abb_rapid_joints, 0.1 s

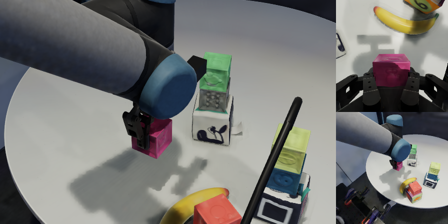R joints -198 -72 114 -131 -90 70, 535 -30 141, -1 0 -100, -100 -4 1, 45. Camera 5 -408 750, 64 41 -65, 54 -84 0
MoveAbsJ [-197.7,-72.4,114.1,-131.3,-90.0,69.8], vmax, fine, tool0;
g_MoveTo 44.9;

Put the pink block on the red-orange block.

MoveAbsJ [-208.3,-80.9,115.4,-124.4,-90.2,80.3], vmax, fine, tool0;
g_MoveTo 6.1;
